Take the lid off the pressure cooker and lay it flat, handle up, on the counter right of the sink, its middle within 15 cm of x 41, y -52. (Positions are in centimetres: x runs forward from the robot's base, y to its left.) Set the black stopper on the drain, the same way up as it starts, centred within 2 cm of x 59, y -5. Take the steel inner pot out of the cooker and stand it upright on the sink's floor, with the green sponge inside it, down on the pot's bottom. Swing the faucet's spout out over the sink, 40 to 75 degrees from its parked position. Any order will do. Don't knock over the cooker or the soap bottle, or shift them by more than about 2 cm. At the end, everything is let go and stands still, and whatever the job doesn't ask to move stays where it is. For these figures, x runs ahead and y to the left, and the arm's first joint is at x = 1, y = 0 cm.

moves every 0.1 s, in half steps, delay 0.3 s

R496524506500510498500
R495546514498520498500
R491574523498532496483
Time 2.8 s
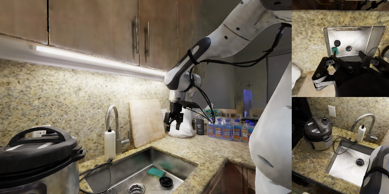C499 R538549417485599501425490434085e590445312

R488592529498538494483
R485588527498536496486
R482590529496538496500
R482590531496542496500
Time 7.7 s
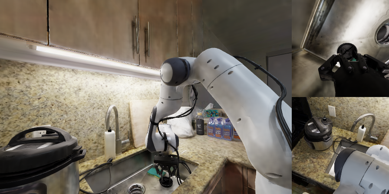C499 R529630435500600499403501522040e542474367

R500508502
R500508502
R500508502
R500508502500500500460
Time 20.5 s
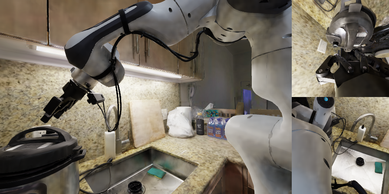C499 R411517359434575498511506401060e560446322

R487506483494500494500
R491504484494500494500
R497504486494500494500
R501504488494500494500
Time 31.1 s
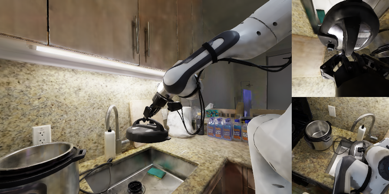C499 R500530412448577537443501418027e609451306

R560532569502528500490
R549526555502522498490
R551526557502522498490
R551526561502524498490
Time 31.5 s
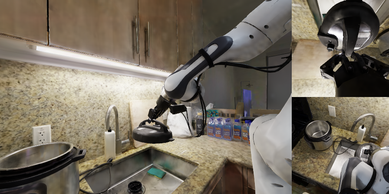C499 R508534420452577543433501425027e604449307

R558526573502528498490
R547522561502522498490
R550522565502524498490
R550524569502524498490
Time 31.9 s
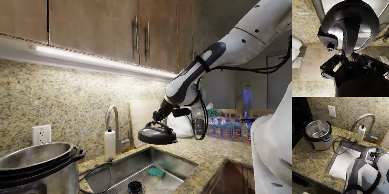C499 R515538428457577548425500433027e600447309

R558526577502528498490
R548522565502522498490
R550524567502524498490
R552526571502526500490
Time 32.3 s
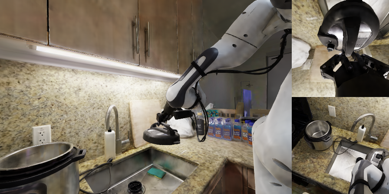C499 R523542436464577553418501442027e594446313

R558528577500530500490
R550522563500524500490
R552524567500524500490
R554524571502526500490
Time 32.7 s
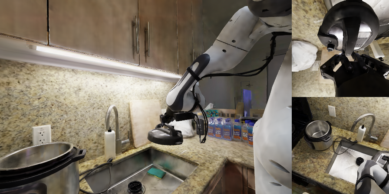C499 R530545445470577557412501452027e588445318

R558528577502528500490
R544522564502522500490
R544526566502524500490
R544526570502524500490
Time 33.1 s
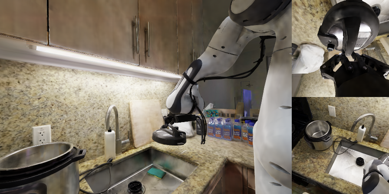C499 R538549453477577559407501463027e583445324

R552528577502528500490
R544522564502520498490
R548522569504518496490
R554526571504520496490
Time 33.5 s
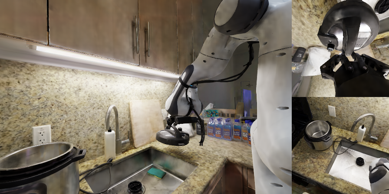C499 R545552461483577561403500474027e578446331

R562530577504522496490
R573536580502526496490
R575540582502528494490
R556532563502522496490
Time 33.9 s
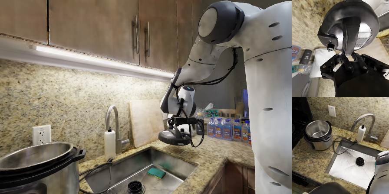C499 R551556470491577563401498488027e568448338

R547532557502520498490
R541532552502518498490
R541538548502514500490
R543542546502510500490
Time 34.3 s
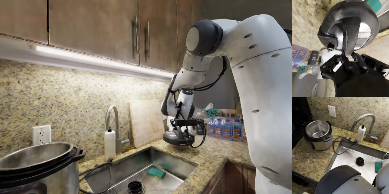C499 R561560480500577563400500499027e562452347

R538536534502506500490
R534534528
R529532520
R523528517
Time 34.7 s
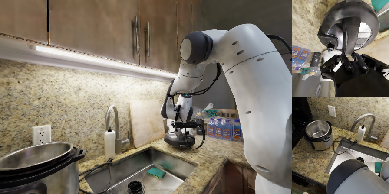C499 R564565486503577563400500505027e560456354

R519526511
R519524509
R514516505
R514516503
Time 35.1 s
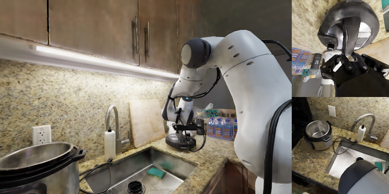C499 R567570489504577564400500507027e562459359

R512516501
R512518499
R512520499
R514516497
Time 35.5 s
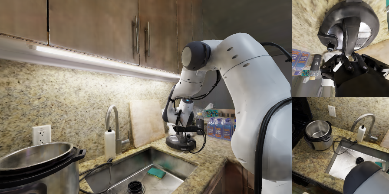C499 R568573490504577564400499507027e564460362

R514516497
R514516495498500496532
R514516495498500496532
R514516495498498496532
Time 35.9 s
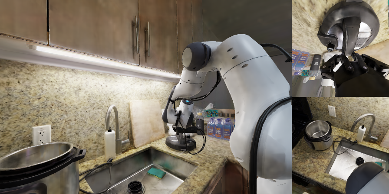C499 R568573490504576564400499507027e564461363

R513524487496498496523
R513530481494500498514
R509530481494500498505
R503524484
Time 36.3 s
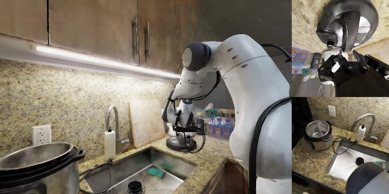C499 R568572492504575566400500507050e565461363

R499514490
R498504494
hold
R500494500
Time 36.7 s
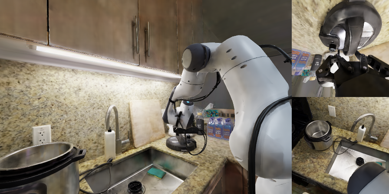C499 R569575490505577564400501506060e565462364

R500494500
R500494500
R500494500
R500494500
R500494500
R500496500
R500496498
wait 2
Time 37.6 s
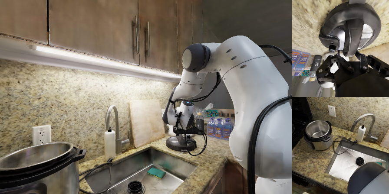C499 R569576490505577564400501506060e565462364

hold
hold
hold
hold
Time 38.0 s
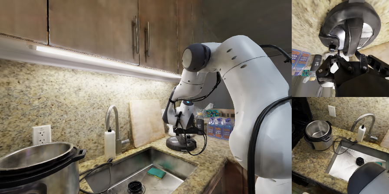C499 R569575490505577564400501506060e565462364

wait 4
R498478496
R498456494
R479444481498504502481
R454442469496506506481
R423466456497510510484
R405492449497516512494
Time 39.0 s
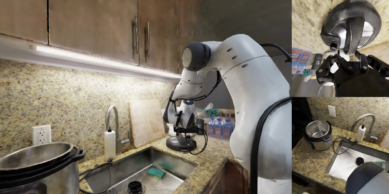C499 R571572490506576564400502507058e563460362

R407514449497518512500
R409524453497520510487
R414526461496520508487
R416526469498522506490
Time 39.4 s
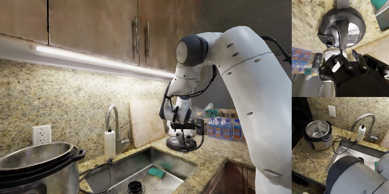C499 R561566484506577563401498511040e555457353

R439516487500516504500
R439518491502518502473
R437522489502520504473
R427524486502522506476
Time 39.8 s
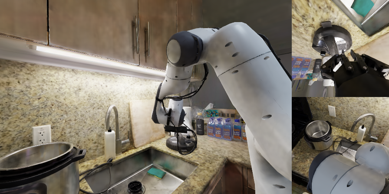C499 R550570476506579561402493518027e545458347

R415534487502522506486
R413542489502522504500
R416548495504522504500
R424556506506522504500
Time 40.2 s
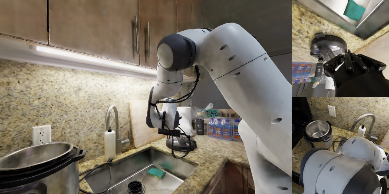C499 R540575470508581559404489527002e535462342

R429564516506520502500
R431572522506518502500
R439580527506516502500
R444588533506514504500
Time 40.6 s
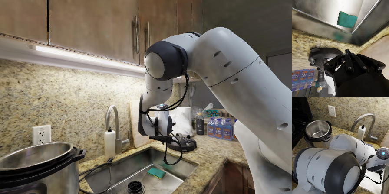C499 R530582465509582557407486535000e526467338

R450594537506514504500
R458596544506514504500
R463596550508514504500
R463594550508514504500
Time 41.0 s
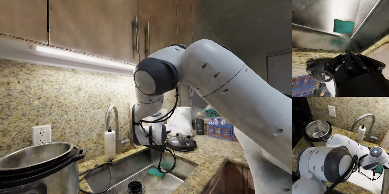C499 R522595464512583555411484543000e516478339

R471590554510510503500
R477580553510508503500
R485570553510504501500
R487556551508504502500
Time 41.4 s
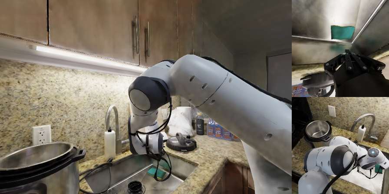C499 R519609466514583554415483549000e511488344

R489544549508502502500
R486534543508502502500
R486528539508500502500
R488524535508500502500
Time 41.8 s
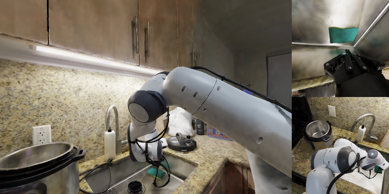C499 R519618470516583554416483551000e510497350

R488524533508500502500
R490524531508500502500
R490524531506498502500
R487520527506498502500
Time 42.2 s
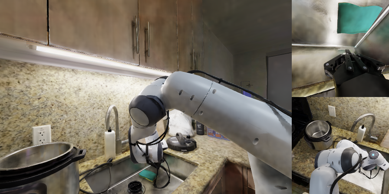C499 R520622472516583554416482552000e510500353

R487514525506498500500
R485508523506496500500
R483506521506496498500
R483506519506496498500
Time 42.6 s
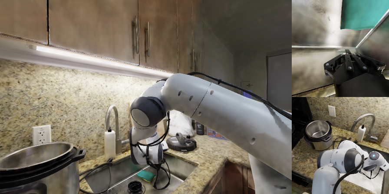C499 R521624474515583554417481553000e511501356

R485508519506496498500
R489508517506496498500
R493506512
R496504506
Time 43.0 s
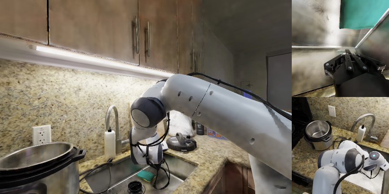C499 R520624475515582555417481552000e511502356

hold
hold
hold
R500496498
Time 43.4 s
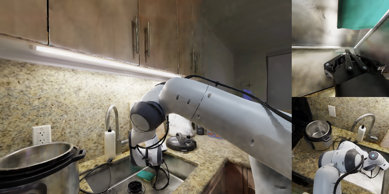C499 R519625476515581557416481550000e510505356

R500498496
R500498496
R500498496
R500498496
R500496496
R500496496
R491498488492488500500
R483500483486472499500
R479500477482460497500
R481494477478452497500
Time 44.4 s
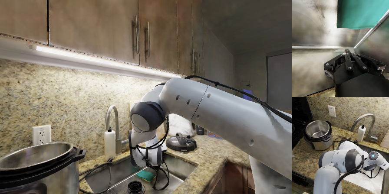C499 R519626477515581557416480550000e511504358

R485490475476450497500
R484490471476448495500
R486496465476446493500
R483506455476446493500
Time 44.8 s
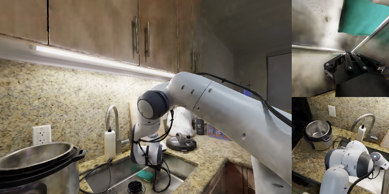C499 R514627475506585553408483537000e519498365

R483516449474446493500
R485520447471446492500
R489522447469446492500
R491522446469446492500
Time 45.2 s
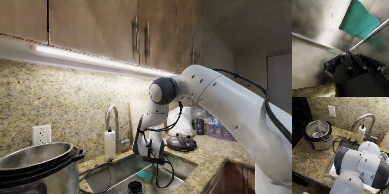C499 R510624474494589546402486514000e531490372

R491522448471448488514
R493522450475448483514
R491524452477448481526
R489526453479448479516
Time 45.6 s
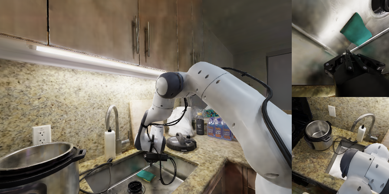C499 R506625470486593534401489490002e538486374

R494528456479448477528
R498528458479448477520
R498528460479448475525
R500526462481450475516
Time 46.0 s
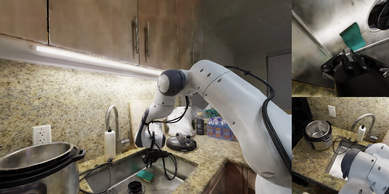C499 R502625465485596523406493467027e540484374

R506526470485464479514
R506528472485466479521
R511530473485468479514
R511532475487468479512
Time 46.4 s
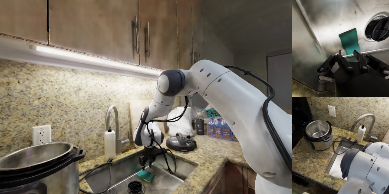C499 R499625461487598513416496445054e539484374

R511534477487468479516
R511536477487468479514
R511538477487466479511
R513538481489474481500
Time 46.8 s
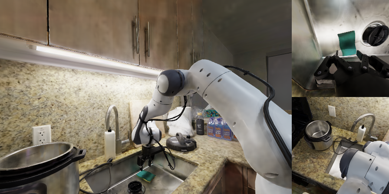C499 R497624459490599508424497435071e539484373

R517538487491482482500
R521538489493490484500
R524536491493494486500
R526536491493496486500
